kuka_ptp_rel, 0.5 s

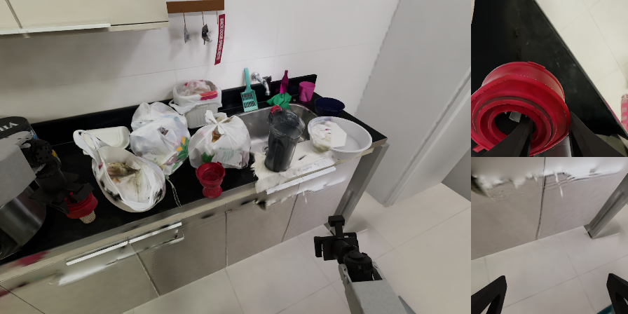R joints 7 -9 1 98 -1 -39 1, 591 -275 -72, 79 -4 -61, 4 -99 13, 89. L joints 48 69 -54 -80 -14 -6 84, 580 546 106, -1 0 -100, -97 23 1, 32. Torso joints -240. Base. Camera 151 60 667, 76 0 -65, 0 -100 1

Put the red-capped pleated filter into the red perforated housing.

R: GRIP(89.1)
L: PTP_REL {A1 5.68, A2 4.62, A3 3.90, A4 -7.55, A5 3.92, A6 3.06, A7 10.43}
L: GRIP(27.8)
